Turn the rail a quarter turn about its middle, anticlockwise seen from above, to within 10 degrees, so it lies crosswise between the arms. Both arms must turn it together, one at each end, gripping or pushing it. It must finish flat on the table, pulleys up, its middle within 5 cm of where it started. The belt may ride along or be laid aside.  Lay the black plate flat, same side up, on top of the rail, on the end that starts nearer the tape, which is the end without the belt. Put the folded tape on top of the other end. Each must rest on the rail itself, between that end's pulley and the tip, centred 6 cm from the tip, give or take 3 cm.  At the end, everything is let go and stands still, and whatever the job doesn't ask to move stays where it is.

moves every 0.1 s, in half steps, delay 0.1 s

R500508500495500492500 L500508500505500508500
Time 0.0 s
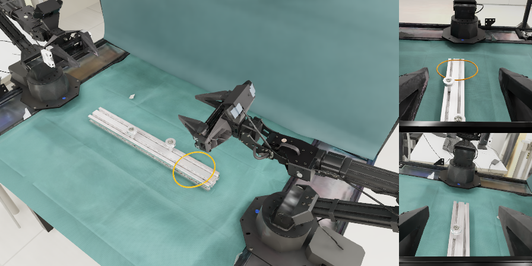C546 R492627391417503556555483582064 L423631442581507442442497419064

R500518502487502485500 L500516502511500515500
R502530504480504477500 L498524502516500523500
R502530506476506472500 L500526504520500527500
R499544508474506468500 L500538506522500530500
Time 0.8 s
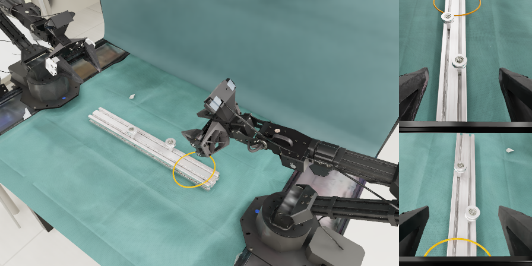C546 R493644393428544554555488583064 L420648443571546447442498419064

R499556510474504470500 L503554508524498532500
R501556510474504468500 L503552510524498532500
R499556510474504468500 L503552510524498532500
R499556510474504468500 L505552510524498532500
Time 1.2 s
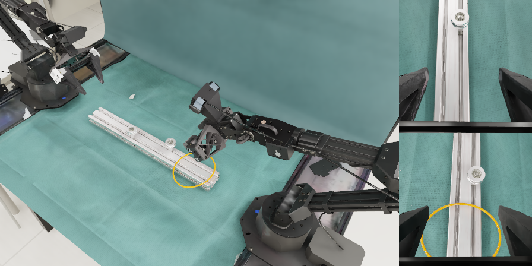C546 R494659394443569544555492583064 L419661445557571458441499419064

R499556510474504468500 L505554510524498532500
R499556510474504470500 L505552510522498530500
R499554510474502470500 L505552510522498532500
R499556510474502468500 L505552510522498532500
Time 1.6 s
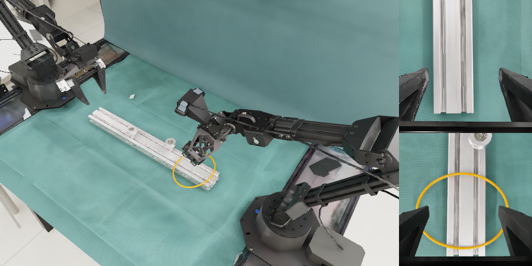C546 R495671395461586532556495583064 L418673447539587470441499419064

R499552510476504470500 L505548508522498530500
R495530508485502481500 L508528507515498517500
R495524510489502485500 L508522505513498515500
R495522510489502485500 L508520503511498513500
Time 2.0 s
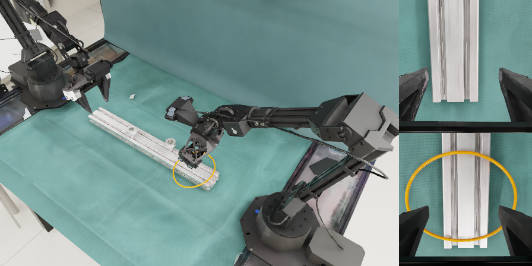C546 R496681396475595520556497583064 L417682448525595481442499419064

R495520510489502487500 L506520502511498513500
R497516508491502489500 L508516503509498511500
R495506508494502494500 L508506501504498506500
R493502508496500496500 L508502501504498504500
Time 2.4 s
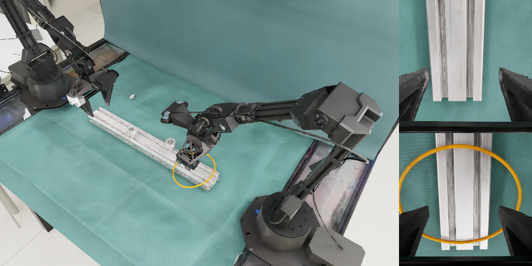C546 R496686396484598514557498582064 L417686449516598488442499418064

R494504506496500496500 L508502501504500504500
R496504506496500496500 L508504501504500504500
R493504508496500496500 L508504501504500504500
R495504508494502494500 L508504501504500504500
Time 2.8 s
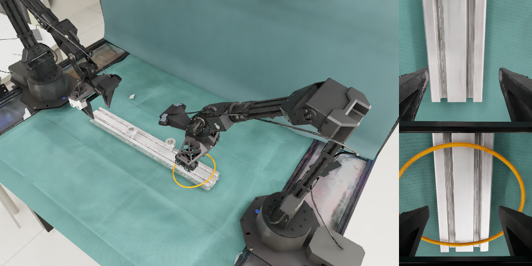C546 R496688397489599510557498582064 L417689449511599491442499418064

R496498506 L510498501
R494492506 L510494501
R494490506 L510490499
R494488506 L510488499
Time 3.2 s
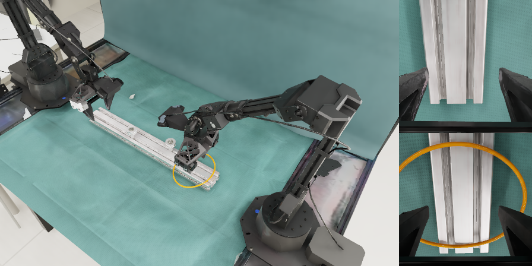C546 R496690397491599508558499582064 L417690450509599492442499418064

R492488505 L510488499
R494490506 L510488499
R498494504 L508490501
R498494502 L506492498
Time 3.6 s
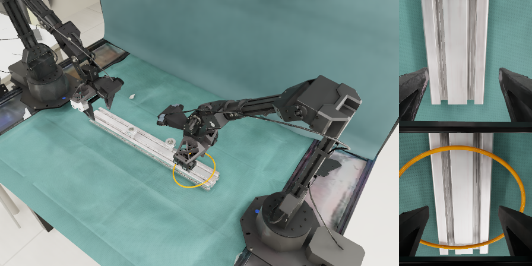C546 R496689397491599508558498581064 L417690449509599492442499418064

R498494502 L504494500
L502496500
L502496500
hold
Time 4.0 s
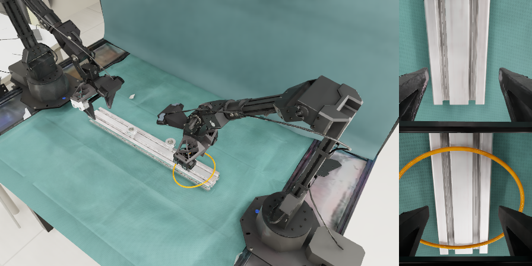C546 R496689397490599509558498581064 L418689449510599492442499418064

hold
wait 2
R500506498 L506506498502500502500
R502514496498500498500 L512510499504500504500
R504516496 L514516503504498504500
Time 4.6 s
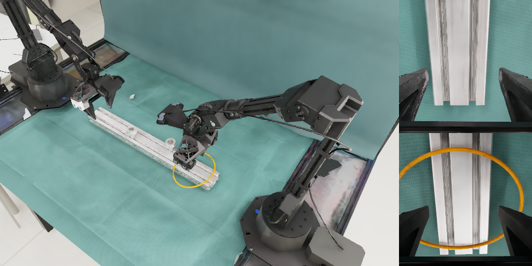C546 R495688398490599509558498581064 L419689449510599492442500418064

R505520492496498496500 L512516503504498504500
R507520490496498496500 L508514503
R507522492494500494500 L504514500504500504500
R507526492494500494500 L502518502504502506500
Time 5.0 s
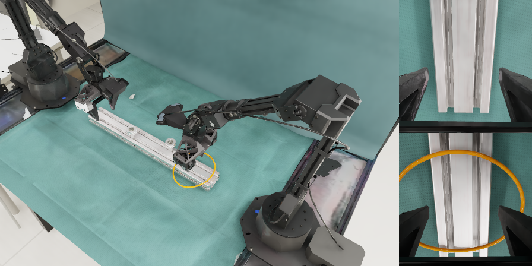C546 R495689398490599509558498582064 L421690449509599494443500418064

R507526492494498494500 L500516502504500506500
R504518494 L498512502
R504514494 L498506502
R504510496 L498504500
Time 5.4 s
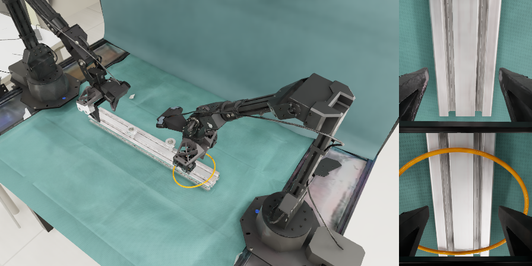C546 R496692397492599507558499582064 L421692450507600495442500418064

R502508494 L498506502
R502508494 L498506502
R502508496 L498504502
R502508496
R502506496
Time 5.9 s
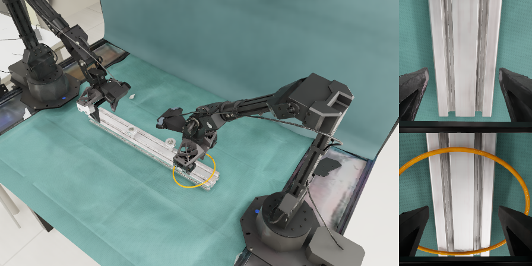C546 R496692397493600506557499582064 L421692450506600496442500418064

R502504496
R502504496
R502502498
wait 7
R500508498498500498500 L500508498500500502500
R502516498496500496500 L498516498502500504500
R500522500496500494500 L500524498504502506500
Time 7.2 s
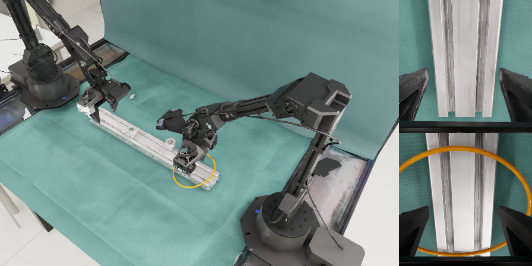C546 R496694397495600505557499582064 L420694450504600496443499418064

R500526502494500494500 L500526498506502506500
R498524502494500494500 L500524498506500506500
R494520506 L500522498504500506500
R489512509498502498500 L500518498504502506500
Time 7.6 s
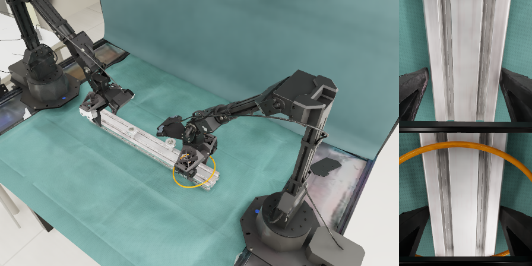C546 R498699395499600501557500582064 L420698450500600499443499418064

R489508509 L500512496
R489500509500500500460 L498506498500502502460
R489496509502500502460 L498502496500502500460
R489496507502502502460 L500502498500502500460
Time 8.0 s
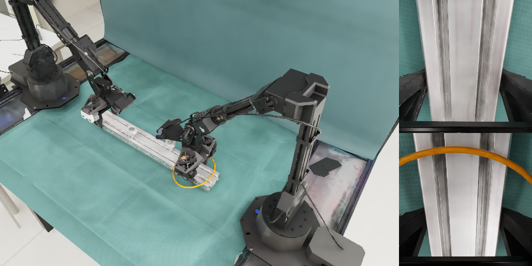C546 R498701395501600499557500582060 L420700450498600500443499418060

R489494507502502502460 L498502498500502500460
R489494509502500502460 L498502498500502500460
R489484509 L498490498
R489474507 L500480498
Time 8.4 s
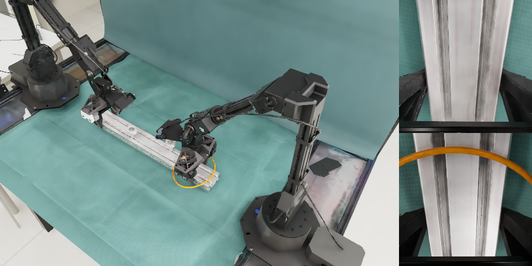C546 R498701396502600499557500582060 L420700450498600500443499418060

R497466514502496502490 L497470492500498500490
R501458518504492504490 L493462484498492498490
R512462533504480504490 L486464465498482496490
R515466545504472504490 L481470455498472496490
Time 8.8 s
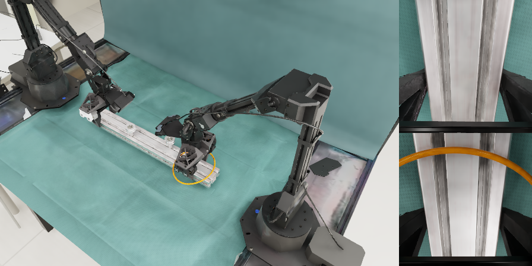C546 R498698397502600499554500584060 L419697449496600501447499415060

R520476555502464504490 L476480442498464496490
R520478563502458504490 L476482434498460494490
R517484569502458504490 L479486430500458496490
R514490567500456504490 L485488429500458496490
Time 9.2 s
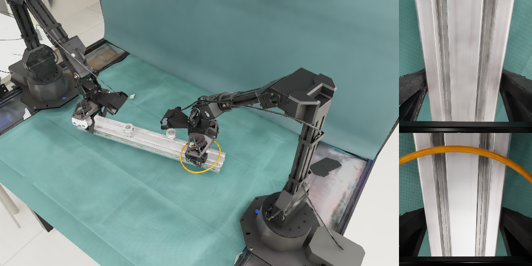C546 R503695407501600500533499595060 L414695438497600501468500405060

R507492569500456502490 L491492427500456498490
R503492568500456502490 L495494427500458498490
R497492568500456502490 L501496428500458498490
R494492566500456502490 L505494428500456498490
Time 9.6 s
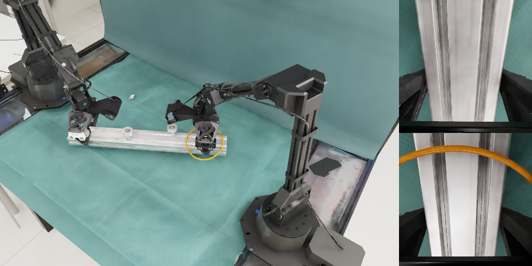C546 R506695421501600501502499600060 L411694423498600501499501400060

R486492565500454502490 L511494429500456498490
R482492565498454502490 L515494431500456498490
R478490565498454502490 L523492431500456498490
R474492562498454500490 L525492431502454498490
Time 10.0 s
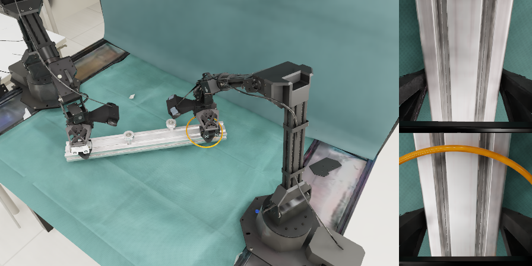C546 R504695434500600501474499597060 L413695410498600500526501404060

R468490560500454500490 L530492434502454500490
R462490556498454500490 L532492438502454500490
R462490554498454500490 L540492445502454500490
R456488551498452500490 L544490447502454500490
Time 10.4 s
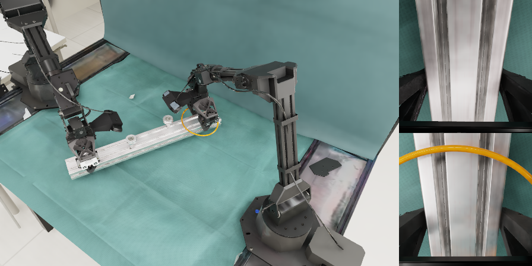C546 R500695444500600501451499587060 L418695398498600501549501413060

R453490547498452500490 L548492449502454500490
R453488543498454500490 L549492455502456500490
R464486526500468500490 L534490474502470500490
R465484520500472500490 L529490482502472500490
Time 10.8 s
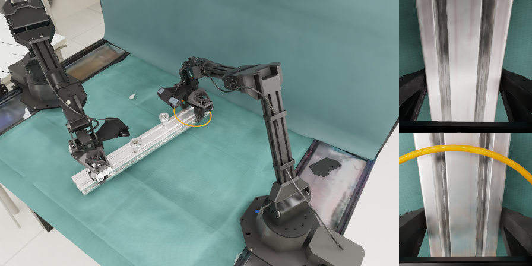C546 R494696454500600500430500572060 L425696388499600501570502428060

R465486518500472500490 L531490482500472500490
R467486512500474500490 L529490484500476500490
R473490508500478498490 L525494490500480502490
R474490504500480500490 L520496493500482502490
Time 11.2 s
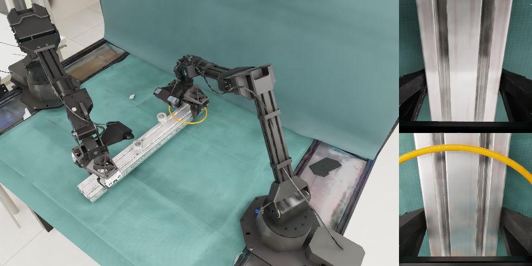C546 R489698458500600500421500562060 L430698384499600502579502439060

R478490501500484500490 L514492497500486500490
R484490497502490500490 L508494503500492500490
R488490493502492500490 L504496504500494500490
R491494491500492500490 L504500506500494500490
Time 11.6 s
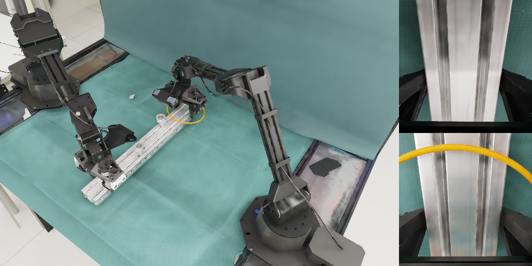C546 R488700459499600500419500559060 L432700383499600502581502442060

R489496491500494500490 L504500504
R491498491 L502502504
R493496491502494500490 L503504508
R491494491502494500490 L501504508
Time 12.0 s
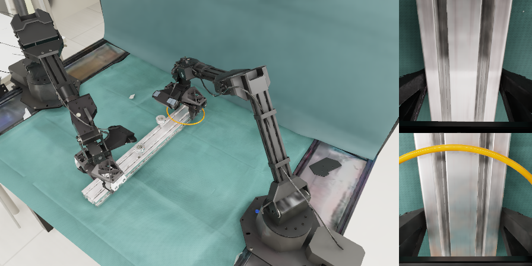C546 R488701459500600500419500558060 L432700383499600501581502442060

R493494491502494500490 L501504508
R493492491502494500490 L501504508
R491494491502494500490 L501502508
R493494491502494500490 L501504508
R491494491502494500490 L501504508
R493496491500494500490 L499502508
R491494491500494500490 L501502508
R493494491502494500490 L501504508
R493494491502494500490 L501504508
R492492493 L501504508
R493494491 L501504508
R493494491 L501502508
R492494493 L503502510
R492494493 L501504508
R492494493 L501504508
R492494493500494500514 L501502508502496502514
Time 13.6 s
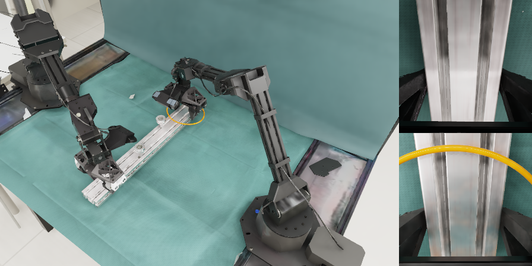C546 R488701459500600500419500558060 L432700383499600501581501442060

R494494494500496500505 L501504510502496502505
R494494494 L501504510
R498490500 L502494506
R505488508502506502500 L498492504
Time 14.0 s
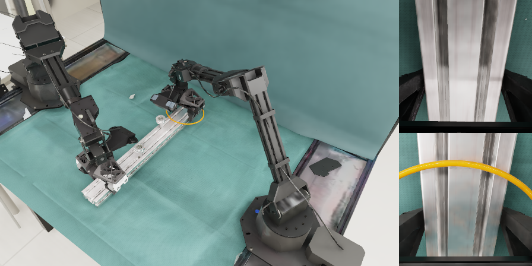C546 R486702457501600500416501554063 L433702383498600502583503444063

R506492506 L496492502
R503480508502506502500 L498482500498500498500
R504470506504504502500 L498470500496500498500
R504456506506504504500 L500456500494500496500
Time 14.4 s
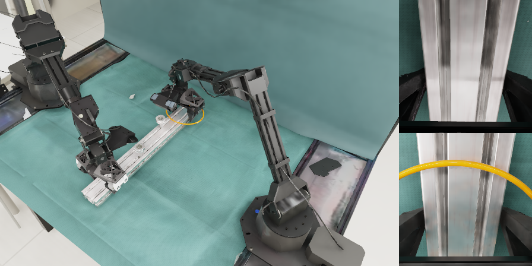C546 R486701457500600500416500555063 L432701384498600502583503444063

R504446506508502505500 L502438496490500493500
R504440504506502504500 L503432492490500493500
R506440502 L500434494494500496500
R533428490502504500500 L503424514498508496500
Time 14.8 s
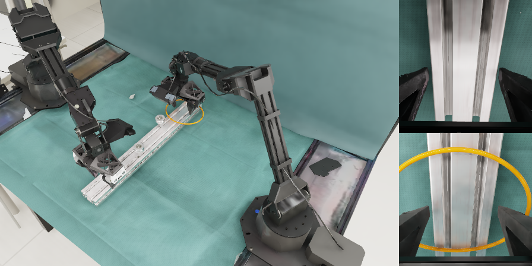C546 R486691457498600503417497555063 L432693384500600500583500444063

R557418484502508498500 L504410528498514496500
R578444477502510498500 L511428547496518496500
R590480472502512498500 L512460563498520496500
R590504470500510498500 L510482567500520496500
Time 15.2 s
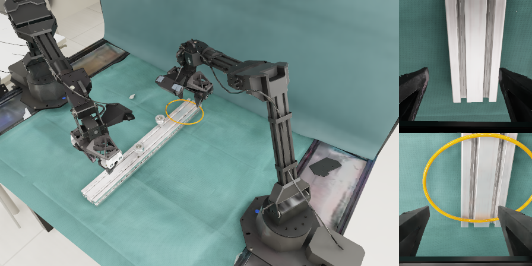C546 R495680452498600504419496558063 L432683392500600500577500437063

R563506480500508498500 L507486543498514496500
R563506480500506498500 L505490542500514496500
R572510475500508498500 L505492550500518494500
R584510472500510498500 L506492561500522494500
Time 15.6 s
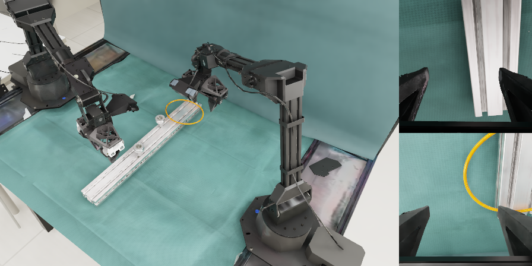C546 R504680448498600505421496561063 L432683400501600500572500431063

R565510482500508498500 L509494545498514496500
R564512478500506496500 L507496547500514496476
R568514470498506496500 L505496552500518496476
R580514467498508496500 L506494563500520496487
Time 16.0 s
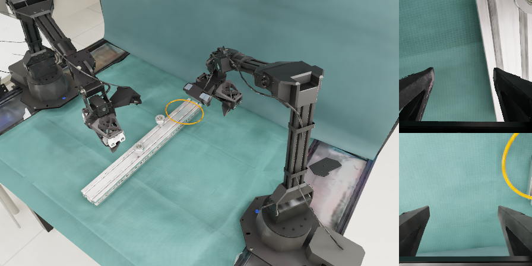C546 R515680443499600506424495565063 L433683409502600501565499424047

R565512480498508498500 L507496545500514496500
R566514476498506498500 L509498547500514496500
R570514471498506498500 L507498551500520496500
R582516465498508496500 L508500561500520496500
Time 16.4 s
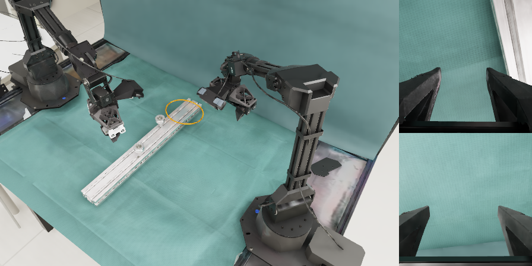C546 R527680438500600507427495568063 L433683419503600500556499417040

R564514476498508498500 L507500547500514496500
R562516476498508498500 L507498545500514496500
R568518468496506498500 L505498552502520496500
R582518465496510498500 L506500563502520496500
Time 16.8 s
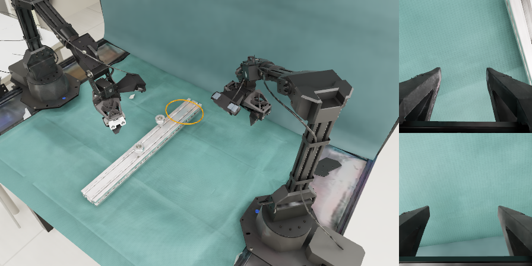C546 R538681433501600508430495571063 L433683428504600500548499412040

R564518474496508498500 L507500547500514496500
R562518472496508498500 L507502545500514496500
R568518468496506498500 L505502550502518496500
R581518463496508496500 L506502561502520496500
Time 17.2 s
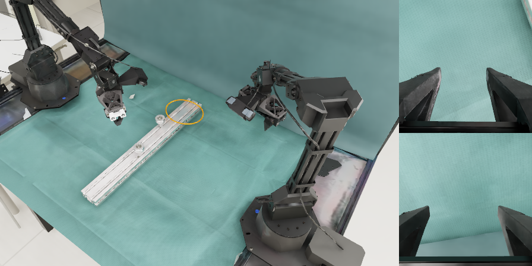C546 R548681428502600509433494574063 L434683437505600500539498408040

R562518472496508498500 L507504547502514498500
R560518470494508498500 L507504547502514498500
R566520466494506498500 L506504553502518496500
R581520461494510498500 L506504563502520496500
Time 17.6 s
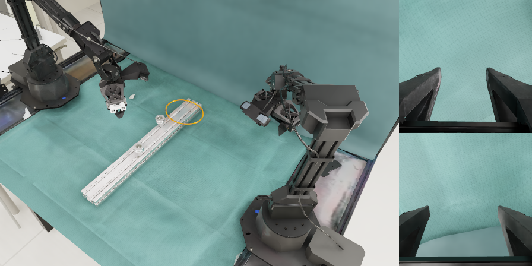C546 R559681423503600509436495576063 L434684446506600501530499405040

R562520470496508498500 L507502547500514498500
R560520470496508500500 L507504547500514498500
R565520464494506500500 L505506550502518498500
R579520459494510500500 L506506561502520496500
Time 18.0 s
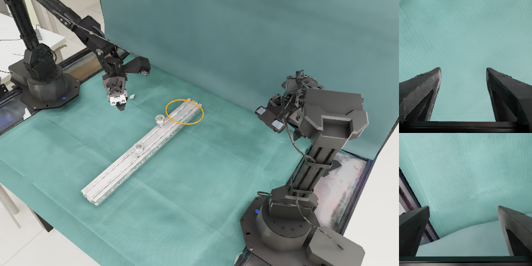C546 R570682419504599510439495579063 L435684456507600500521499402040

R558520468494508500500 L505506544502514498500
R556520470494508500500 L507506545502514498500
R563520464494506502500 L507510551502518498500
R577522457494510502500 L508510563500520496500
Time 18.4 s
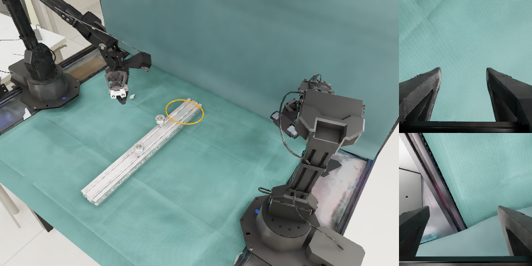C546 R580682414506599510442495581063 L435685465508600500511499401040

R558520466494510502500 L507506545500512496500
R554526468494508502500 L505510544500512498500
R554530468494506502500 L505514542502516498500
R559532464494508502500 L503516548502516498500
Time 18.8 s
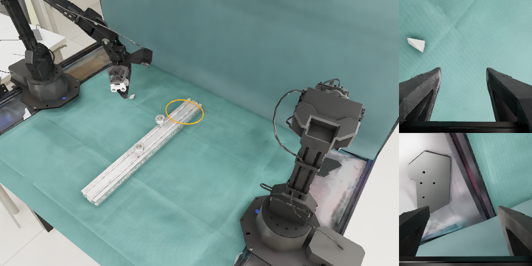C546 R589682410507599511445495583063 L435686472509600500503499400040

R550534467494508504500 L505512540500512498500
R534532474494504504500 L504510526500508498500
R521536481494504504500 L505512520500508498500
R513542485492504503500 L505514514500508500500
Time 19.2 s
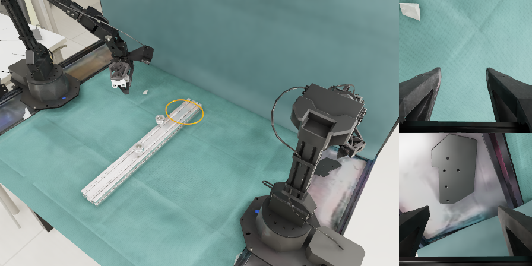C546 R598684406509599512449495586063 L436688479511599499496500400040

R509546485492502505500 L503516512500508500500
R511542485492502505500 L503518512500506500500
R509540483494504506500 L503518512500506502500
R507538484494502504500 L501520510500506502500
